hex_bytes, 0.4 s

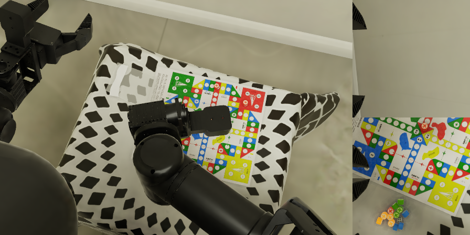R -13 918 266, 7 100 1, 14 0 -99, 17. L -219 784 554, 37 27 89, 92 0 -39, 94. Camera 967, 0 93 36, 100 0 0

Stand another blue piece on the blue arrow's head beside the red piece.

93A93481B7CB7AEB87CF4800800800800800800000
